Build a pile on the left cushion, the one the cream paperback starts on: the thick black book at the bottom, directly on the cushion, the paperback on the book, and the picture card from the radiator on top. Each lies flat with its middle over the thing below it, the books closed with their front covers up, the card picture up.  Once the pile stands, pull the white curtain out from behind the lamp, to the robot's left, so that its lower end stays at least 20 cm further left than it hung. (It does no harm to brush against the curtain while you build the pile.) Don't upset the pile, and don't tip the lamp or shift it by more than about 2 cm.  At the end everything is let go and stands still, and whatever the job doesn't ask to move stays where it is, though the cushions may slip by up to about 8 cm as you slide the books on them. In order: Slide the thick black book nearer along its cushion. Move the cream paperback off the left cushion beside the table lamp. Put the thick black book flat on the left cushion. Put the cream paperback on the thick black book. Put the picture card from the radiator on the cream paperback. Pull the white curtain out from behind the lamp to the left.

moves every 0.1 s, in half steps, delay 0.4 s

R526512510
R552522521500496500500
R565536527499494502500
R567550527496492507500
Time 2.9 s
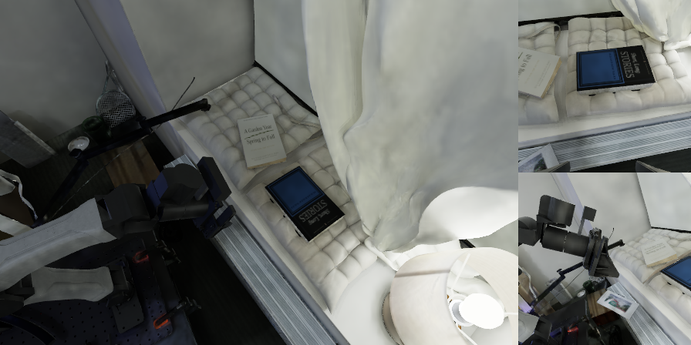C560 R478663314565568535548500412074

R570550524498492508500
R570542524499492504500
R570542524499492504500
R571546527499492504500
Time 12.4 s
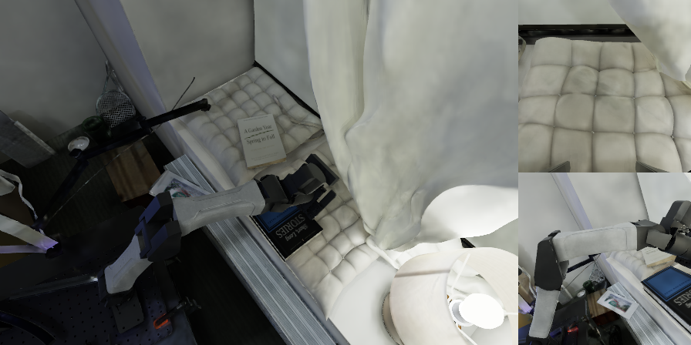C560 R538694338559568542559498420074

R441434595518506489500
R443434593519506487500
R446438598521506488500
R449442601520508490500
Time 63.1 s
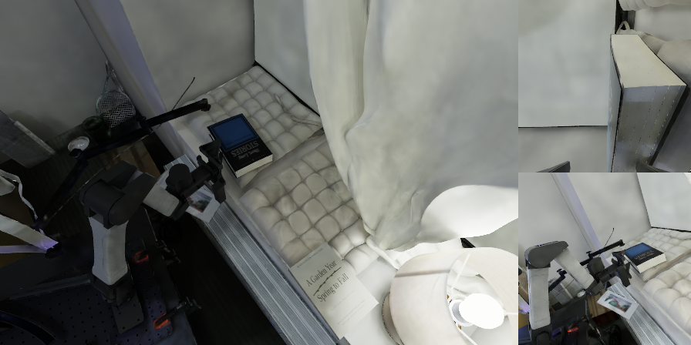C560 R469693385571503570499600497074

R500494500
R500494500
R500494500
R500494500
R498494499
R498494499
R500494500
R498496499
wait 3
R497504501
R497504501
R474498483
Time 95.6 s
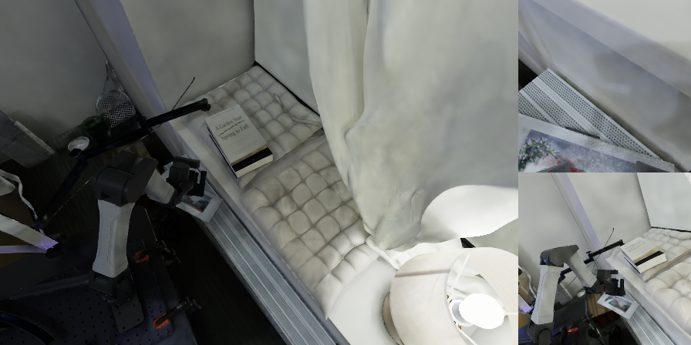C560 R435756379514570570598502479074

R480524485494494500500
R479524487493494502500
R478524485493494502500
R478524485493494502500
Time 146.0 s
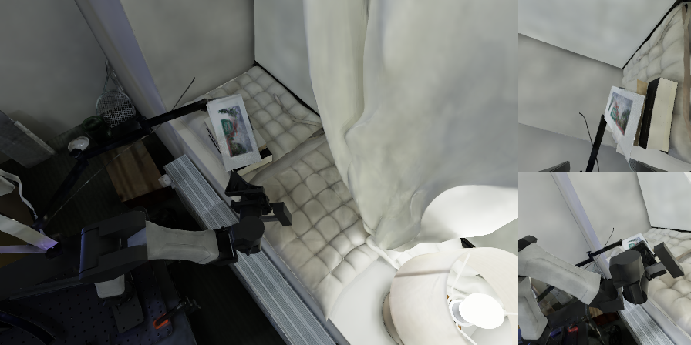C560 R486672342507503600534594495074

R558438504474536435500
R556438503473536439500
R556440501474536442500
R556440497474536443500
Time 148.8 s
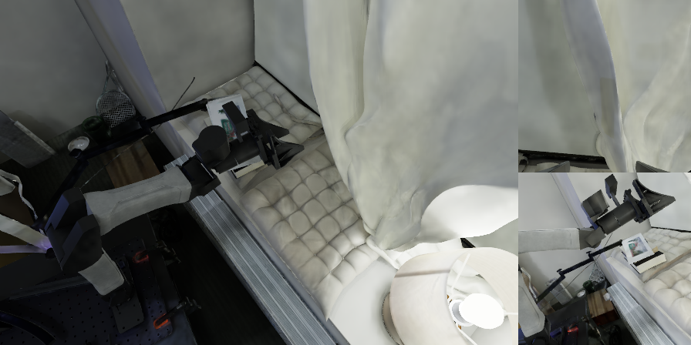C560 R523638351589487543537466414074

R503500497
hold
hold
hold
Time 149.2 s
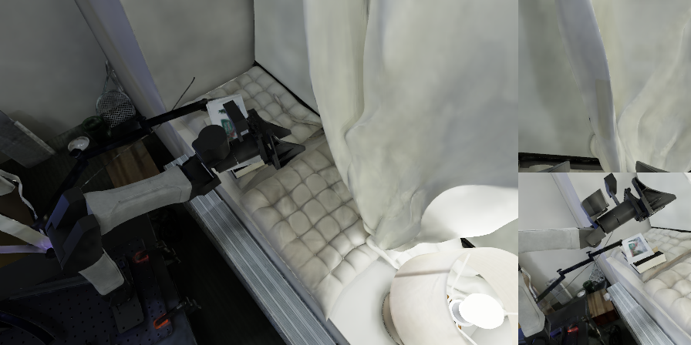C560 R524637349590486541534465413074

hold
hold
hold
R522494509
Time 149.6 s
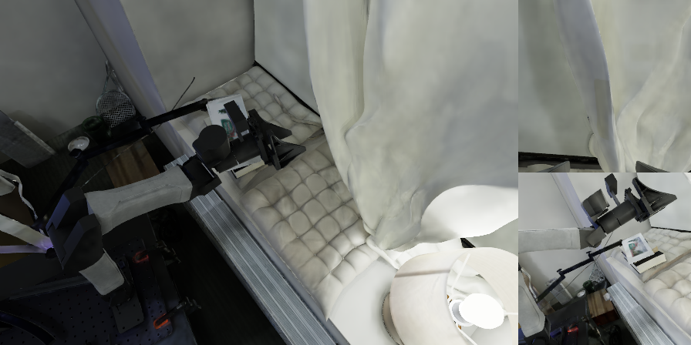C560 R524637349591486540533464413074

R545490518
R561492528
R565498527
R544504512
R541502509
R539498510
R542498513
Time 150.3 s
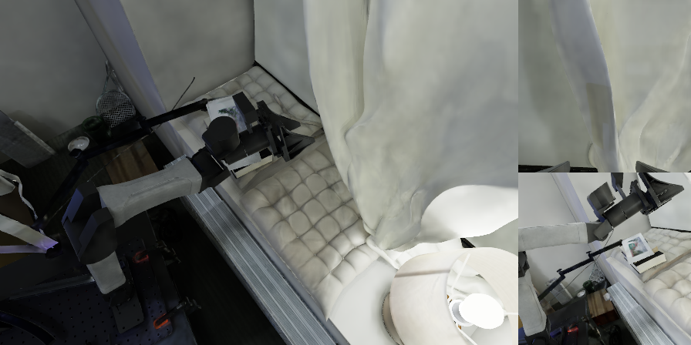C560 R531634354590484540532465412074

R529506507
R526510504
R525510506
R525506506
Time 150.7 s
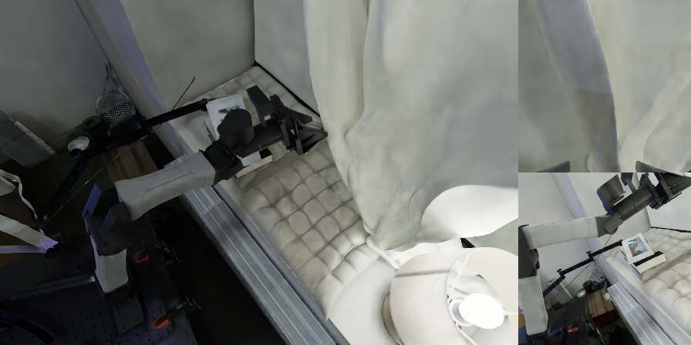C560 R538633357591484539532465412074

R524508503
R522510503
R522510503
R522510503
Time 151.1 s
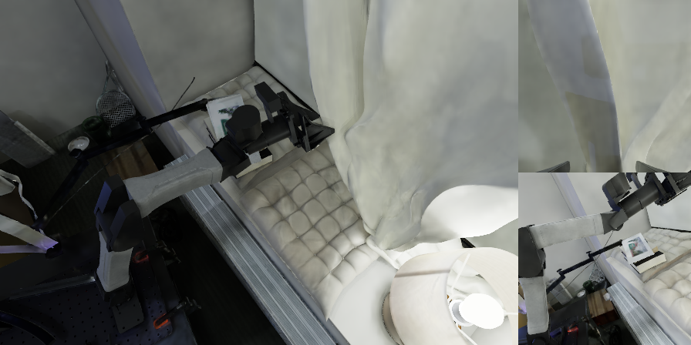C560 R542632359591484539532465412074

R518512502
R513512498499498504460
R509514497499498504460
R508514496499498504460
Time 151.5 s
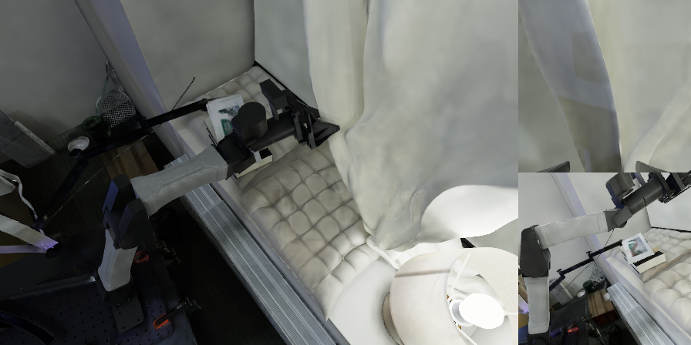C560 R544631360591484539532465412074

R508512494499498504460
R508512494499498504460
R508512494499498504460
R506512494499500504460
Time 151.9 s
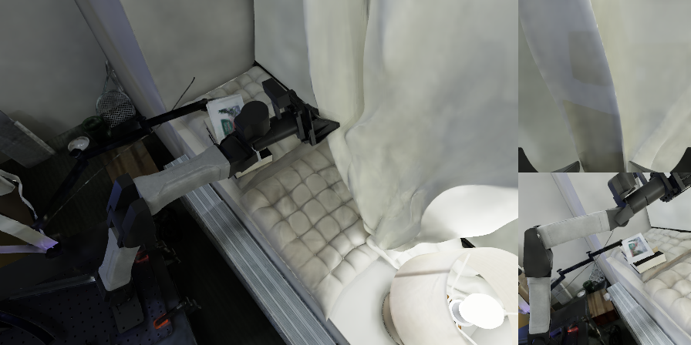C560 R545631361590484540532464412051

R506512495
R506512495
R504510495
R504510495
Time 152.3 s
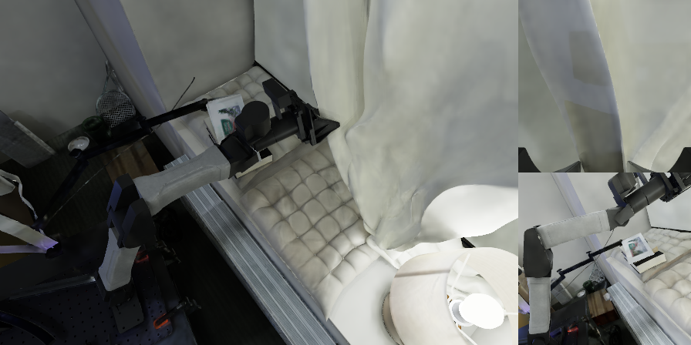C560 R546631361590485541533464413049

R504510495
R504510495
R503510497
R503510497
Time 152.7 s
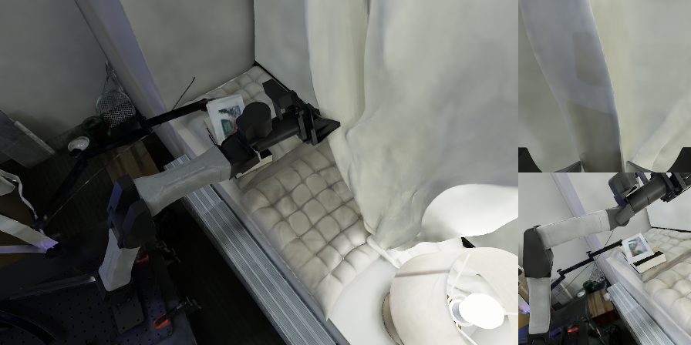C560 R546631361589485542535463414048

R504510495
R504510495
R503508497
R503510497
R504508495
R501508496
R501508496
R483502520502500501490
R465494544503498499490
R462494547
R449488562501494498490
R439484575501490496490
R445484569499490496490
R438482577499488496490
R434478584498486493490
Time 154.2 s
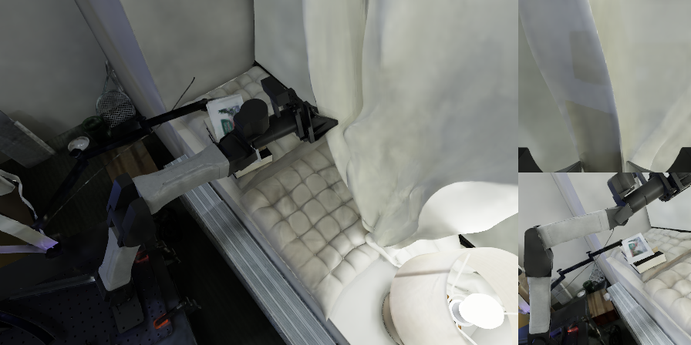C560 R544631363590484541533465413047

R440480577496486492490
R436476584496482492490
R434474590494480492490
R439476581492480491490
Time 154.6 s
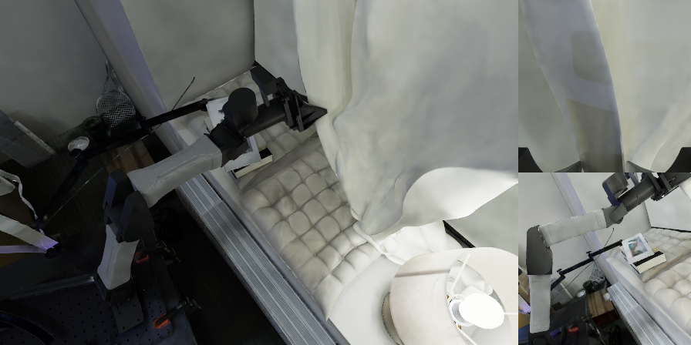C560 R539629369590483540533467412047

R432470590493480489490
R426466594493478487490
R433470586493478487490
R428466588492476487490
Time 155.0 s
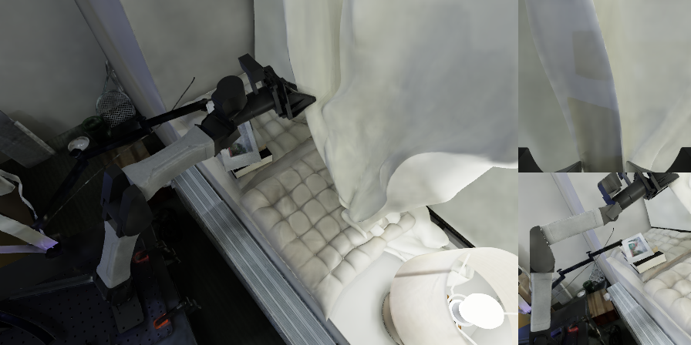C560 R532627378589482541535469412047

R430466587491478489490
R431466585492478487490
R438470571492478487490
R442472565492478487490
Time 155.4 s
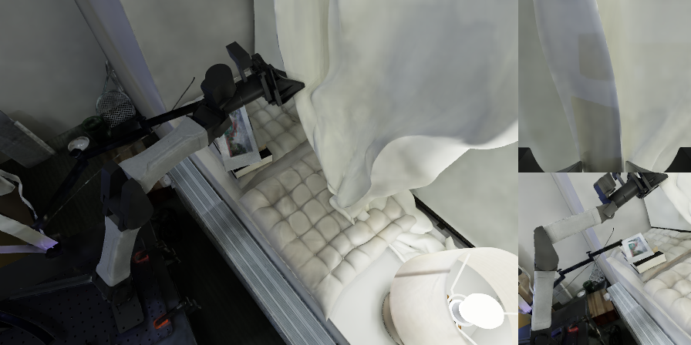C560 R525624387588480544537470412046

R447474563491480489490
R447474563492480487490
R443474562492478487490
R443474560492478487490
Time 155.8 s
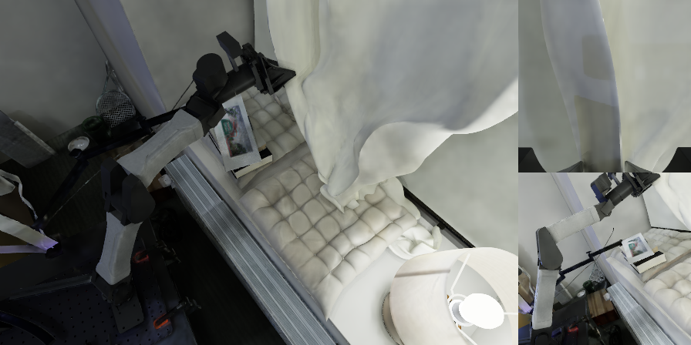C560 R521622394586479546539470413044

R446474558492478487490
R446474558490478486490
R446474558490478486490
R446476556490478486490
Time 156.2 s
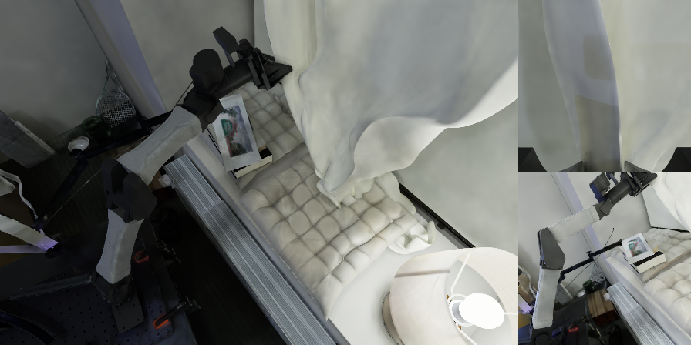C560 R519620397586478546539470413043

R450476551490480486490
R453478548489480488490
R455480544489480488490
R457480543491480489490
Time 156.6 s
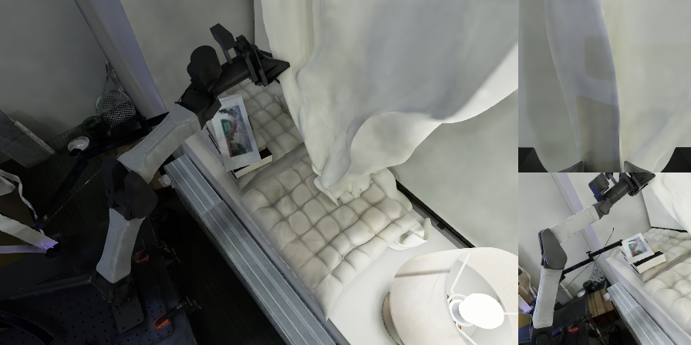C560 R517620399585478547540470413043

R457482543489480488490
R457482543491480489490
R460482540491482489532
R469486530493484489533
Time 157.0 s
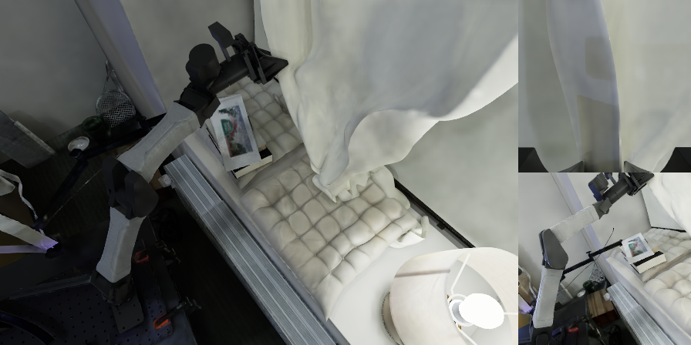C560 R516619400585478547540470413042

R481492521494488492529
R493488508497492495508
R501488496
R504488495
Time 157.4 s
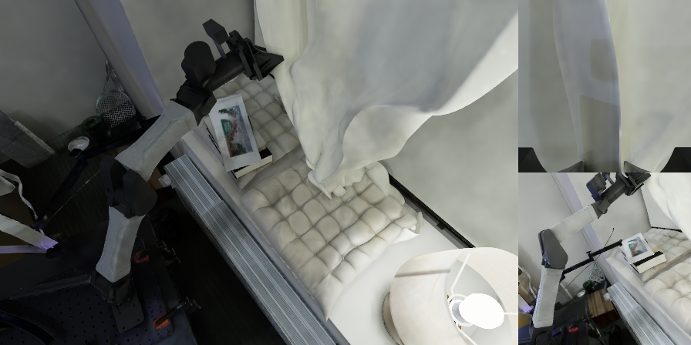C560 R513618403583477551543467416055

R504490493
R504490493
R502490492
R500490494
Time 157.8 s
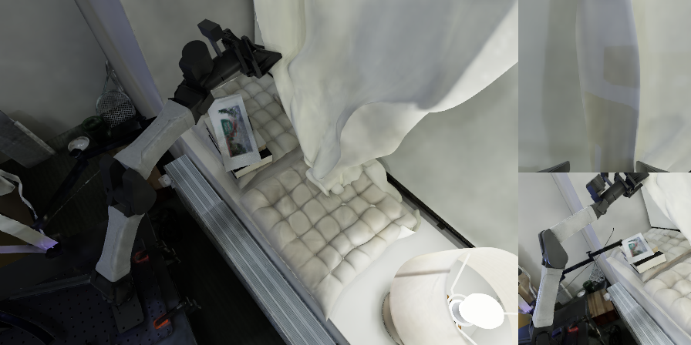C560 R510619406580477555546463419074

R499492496
R499492496
R499492496
R499492496
R499492496
R499492496
R499494496
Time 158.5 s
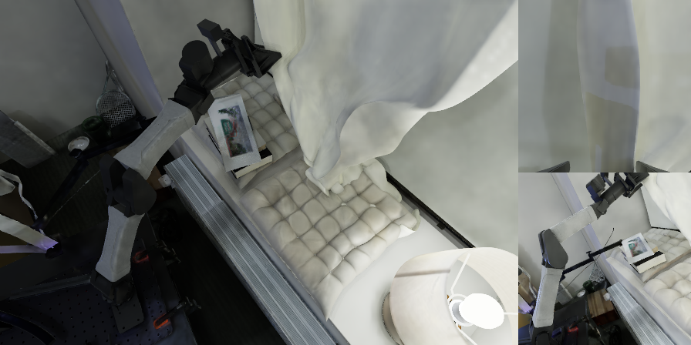C560 R510618407579477556546463419074

R499492496
R499494496
R499494496
R499494496
R499494496
R499494497
R499494497
R475502480
R453510464
R453512464
R445508462
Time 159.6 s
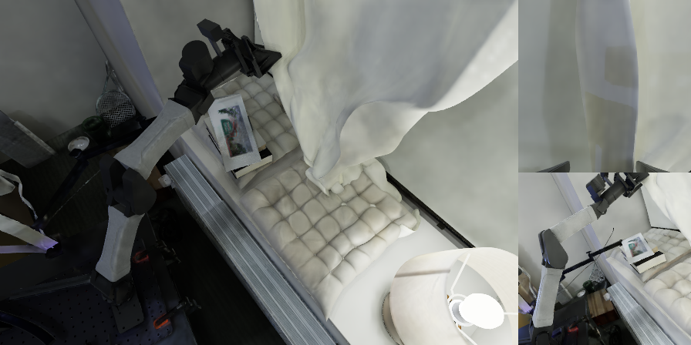C560 R510618407579477556546464419074

R433510460
R443512467
R445512462499502508500
R446514451499502516500
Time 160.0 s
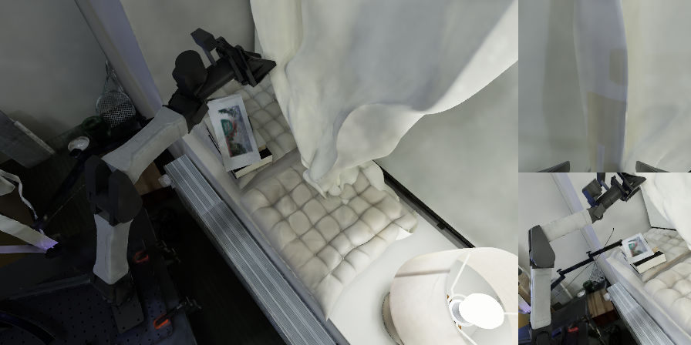C560 R506621401579476556547464419074

R445514441501502530500
R444508438503500537500
R463498459509502526500
R467498466511502524500
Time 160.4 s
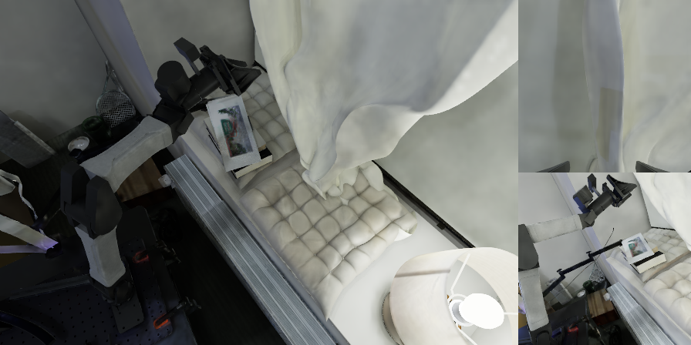C560 R496623395579479558549465420074

R469516471504500527500
R467526471502500528500
R476512482505500518500
R480504485506500514500
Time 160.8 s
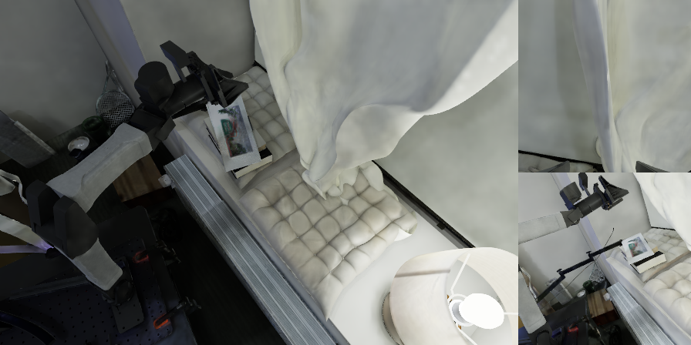C560 R488623386581491559555473421074

R481508486502500513500
R481512488500500515500
R483510488500500513500
R485508489501500511500
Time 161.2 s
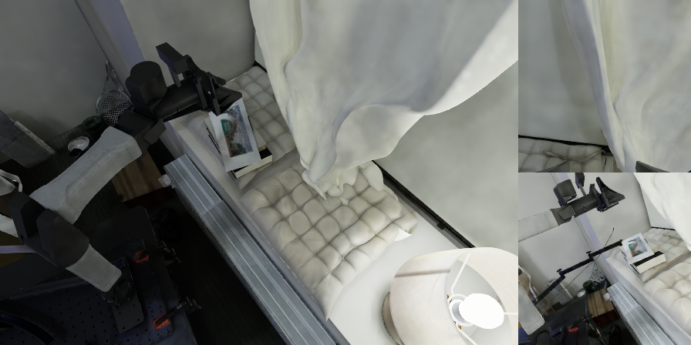C560 R484625381581501559558481421074

R485504489501498509500
R485504489501498509500
R486506491499498508500
R490508497
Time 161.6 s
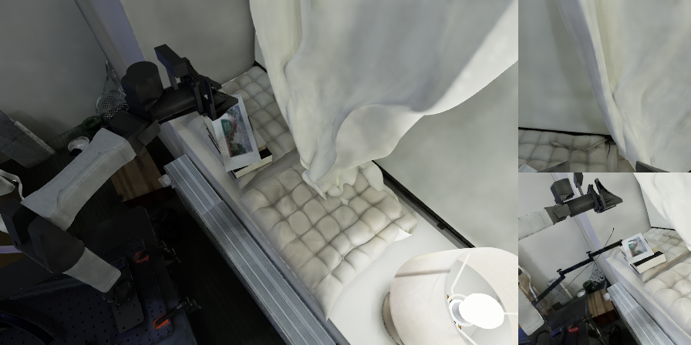C560 R482627378581508559559485421074

R495508503
R499506504
R499506504
R499506504
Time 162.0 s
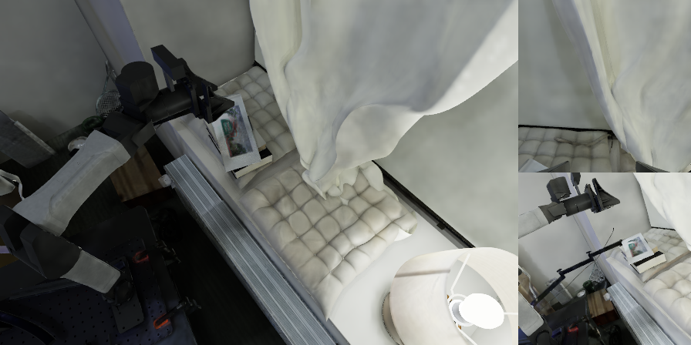C560 R480626376580510559560489421074

R499506504
R499506502
R499504502
R499504502
hold
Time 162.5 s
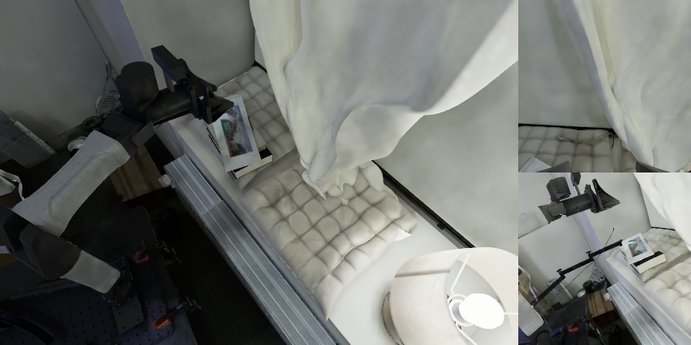C560 R479627376580511559560490421074

hold
hold
hold
hold
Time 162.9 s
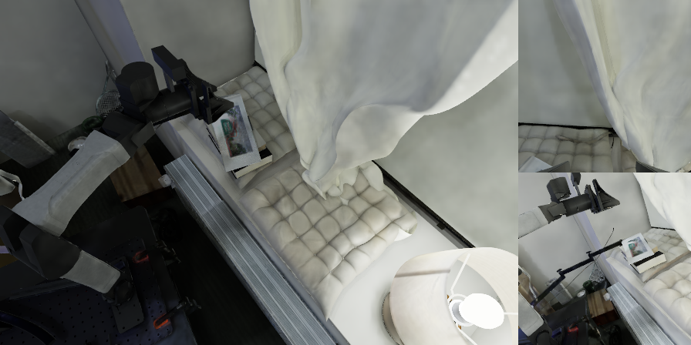C560 R479627376580512559560490421074

hold
hold
hold
hold
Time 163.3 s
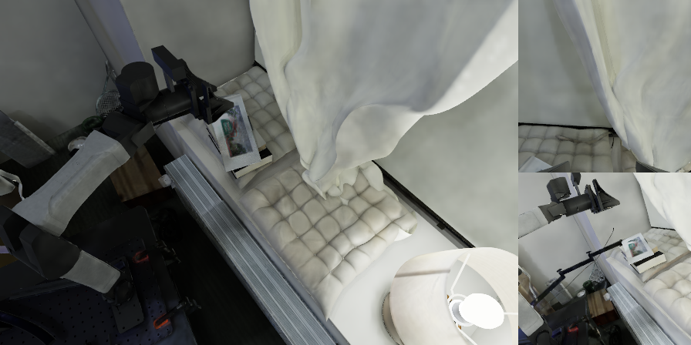C560 R479627376580512559560490421074

hold
hold
hold
hold
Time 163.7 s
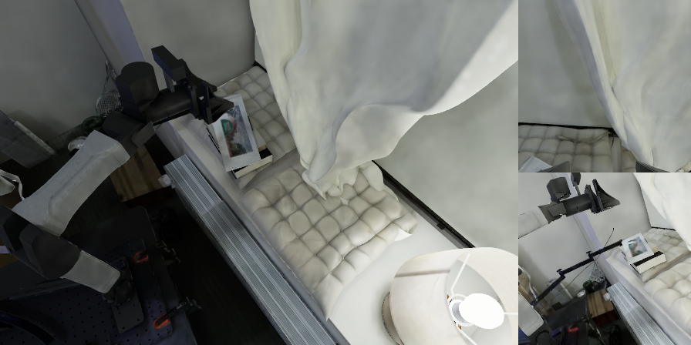C560 R479627376580512559560489421074

done
